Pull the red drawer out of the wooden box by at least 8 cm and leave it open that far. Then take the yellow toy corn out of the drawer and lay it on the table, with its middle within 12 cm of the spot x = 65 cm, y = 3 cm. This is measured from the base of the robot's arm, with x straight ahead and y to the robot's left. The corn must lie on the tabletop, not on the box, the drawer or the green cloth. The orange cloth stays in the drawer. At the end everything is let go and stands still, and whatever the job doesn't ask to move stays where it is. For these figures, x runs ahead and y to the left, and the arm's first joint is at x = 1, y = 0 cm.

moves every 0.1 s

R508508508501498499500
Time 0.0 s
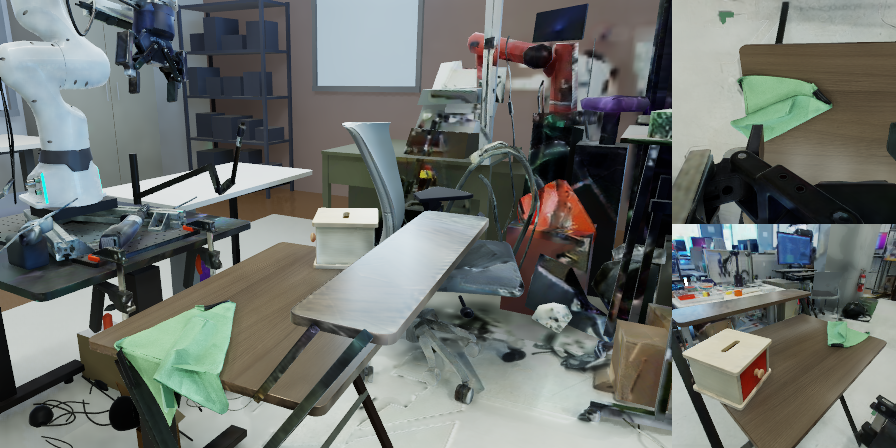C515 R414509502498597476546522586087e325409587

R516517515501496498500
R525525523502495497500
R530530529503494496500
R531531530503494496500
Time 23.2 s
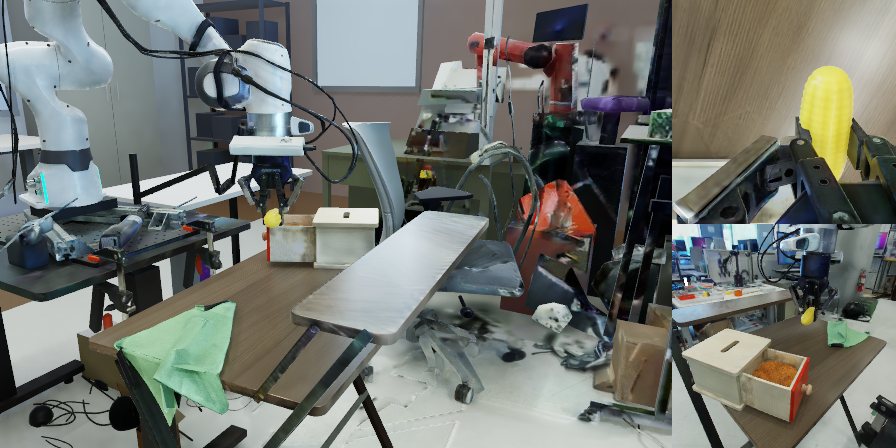C515 R466570511500600499400500504029e373437536

R510542461
R509550470
R510555477
R511557483
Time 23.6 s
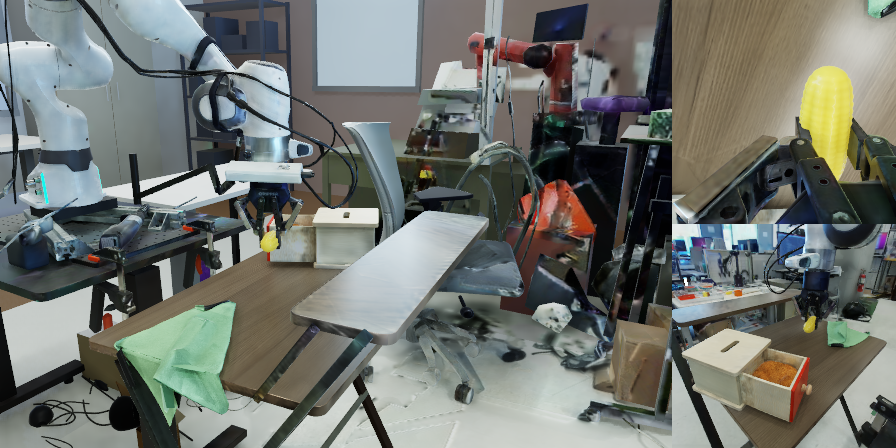C515 R466581504499600502400499505029e376445530

R512557486
R513557487497499499490
R513550489497499499490
R513543490497499499490
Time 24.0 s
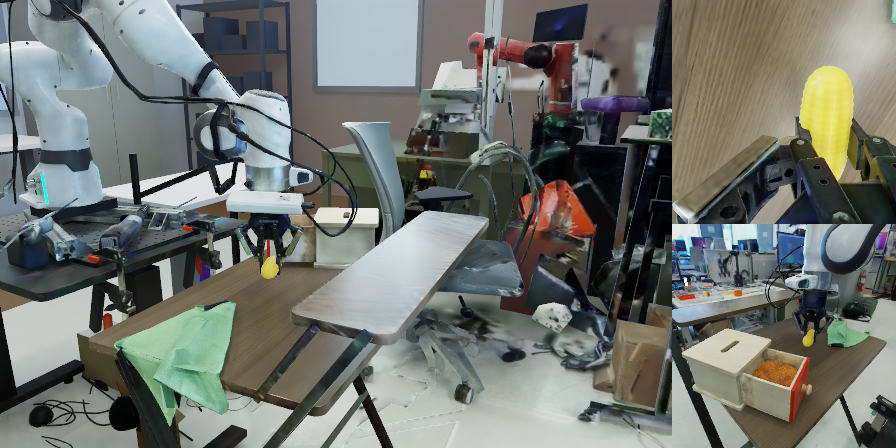C515 R466594503499600503400499505029e379454527

R512537491497499499490
R512533490496499498490
R511526491496500498490
R510520491496500499490
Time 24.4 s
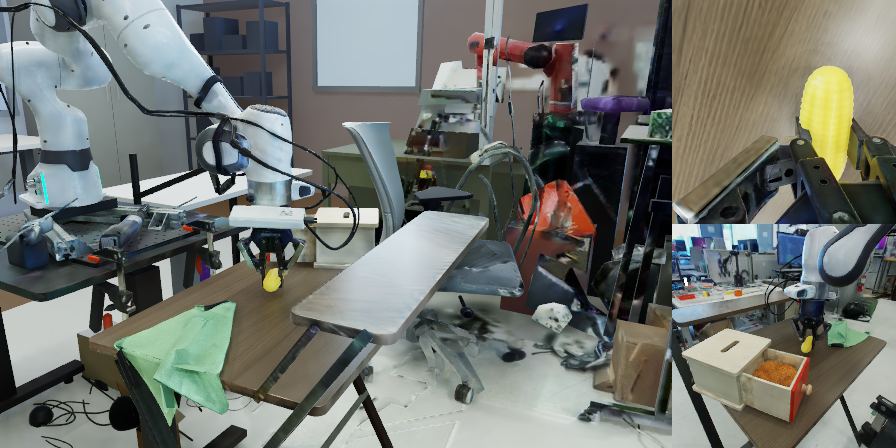C515 R466599502499600503400499504029e381458526

R509515492496500499490
R509513492496500499490
R508512492496500499531
R507513493497500499531
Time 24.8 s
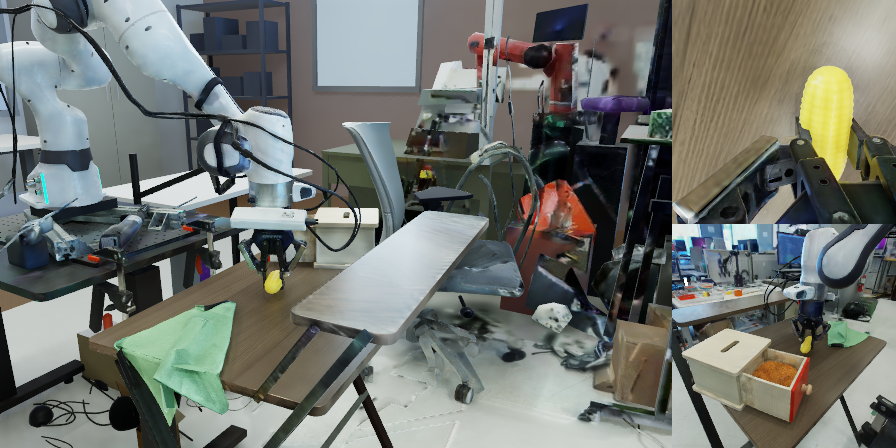C515 R467600501499600502400499504032e382460526

R506512494497500499531
R504510497498500499524
R503506498499501500515
R501501499500501500506
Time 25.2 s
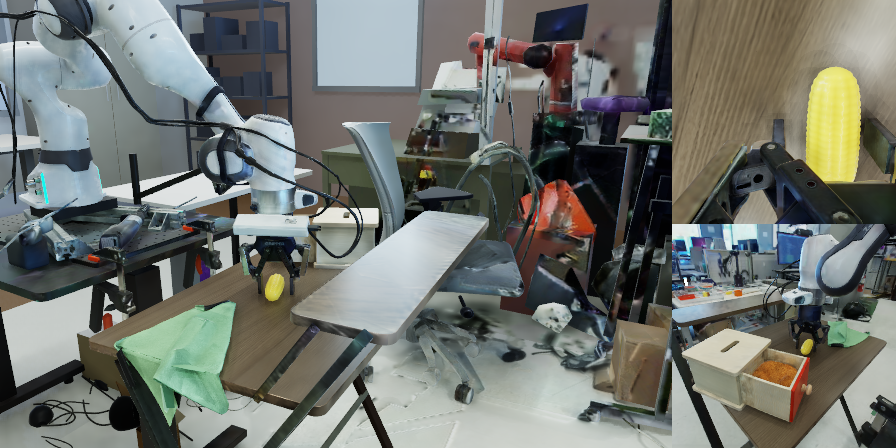C515 R469604500500600500400500504060e383462526

R501498499
R499497499
R498497500
R497498501
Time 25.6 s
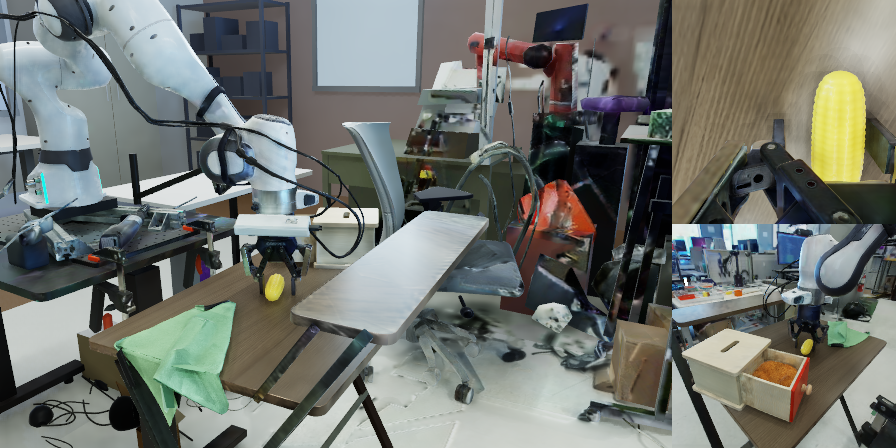C515 R469603500500600500400500505060e383462526

R497498502
R497498502
R497498502
R495483503500500501504
R493467504
R490444506501500501510
R486426509501500501507
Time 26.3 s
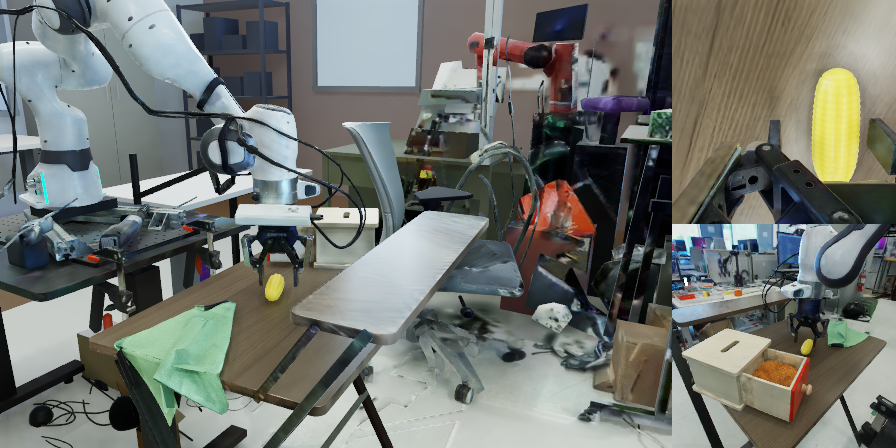C515 R470596499501600499400501505068e382458527

R483423511502500501510
R480428512
R481452511
R483474511
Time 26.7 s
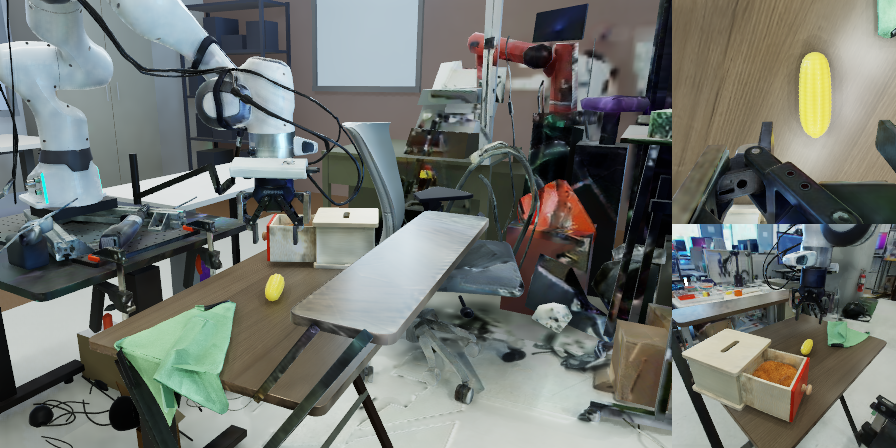C515 R469577500501600498400501506075e376445530

R486491510502498501500
R489499509503498501500
R492500508503498500500
R494498506
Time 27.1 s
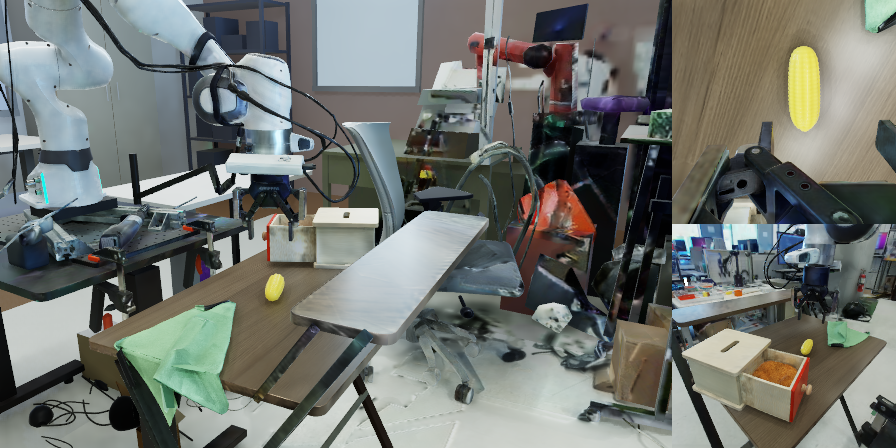C515 R466576501499600499400499505075e375443531

R496497504
R498496503
R499497502
R500498501
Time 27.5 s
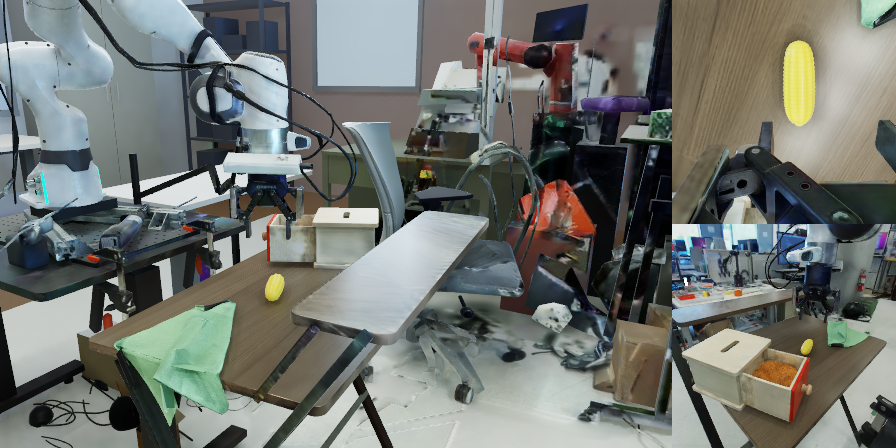C515 R465575502500600501400500504075e374442531

hold
hold
R502501499
R502501499
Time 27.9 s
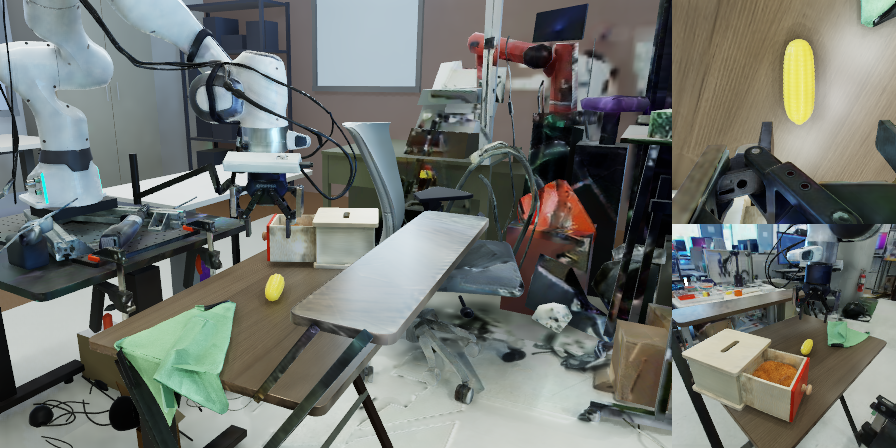C515 R465575502500600501400500504075e373442531

R501501499
hold
hold
hold
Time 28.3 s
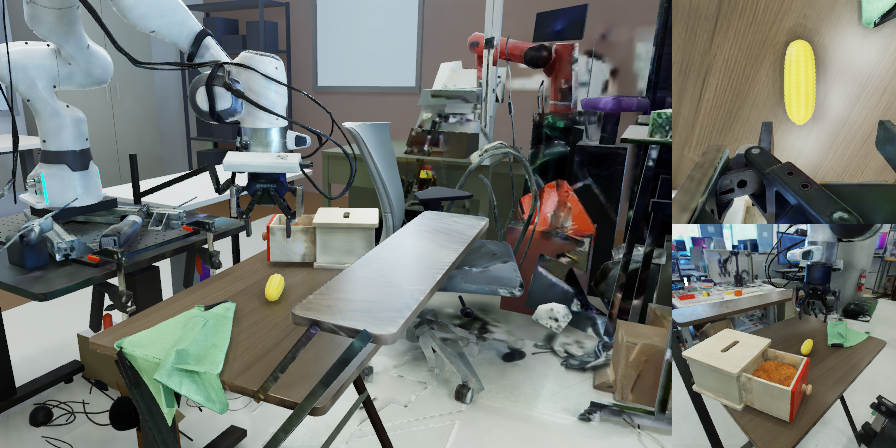C515 R465575502500600501400500504075e373442531

hold
hold
hold
hold
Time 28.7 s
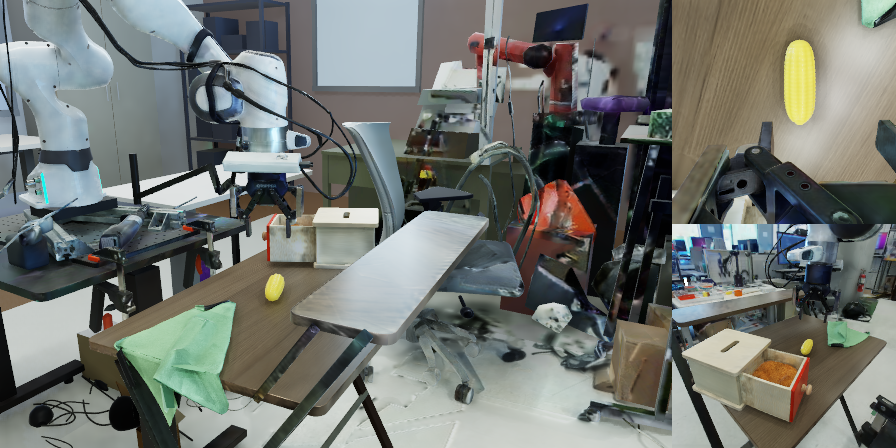C515 R465575502500600501400500504075e373442531

hold
hold
hold
hold
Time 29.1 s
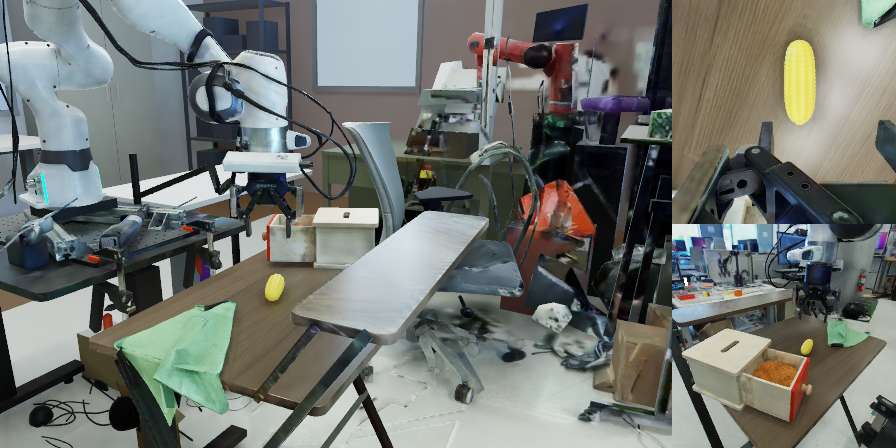C515 R465575502500600501400500504075e373442531

done
